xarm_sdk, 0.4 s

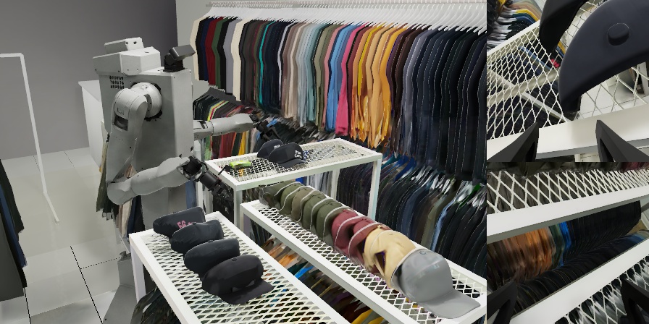R 456 -235 95, 80 2 -59, 32 -86 40, 89. L 367 743 55, 80 -43 -42, -59 -63 -50, 49. Camera 1053 -1716 839, -32 88 -34, 94 34 0
right.set_servo_cartesian([456.5, -235.4, 95.4, 145.8, -44.2, 45.8])
right.set_gripper_position(841)
left.set_servo_cartesian([367.3, 742.9, 54.9, -129.8, -49.5, -85.7])
left.set_gripper_position(467)

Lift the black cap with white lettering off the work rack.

right.set_servo_cartesian([455.5, -236.6, 93.2, 145.7, -44.1, 45.8])
left.set_servo_cartesian([386.5, 727.1, 42.5, -129.8, -49.6, -86.3])
left.set_gripper_position(471)
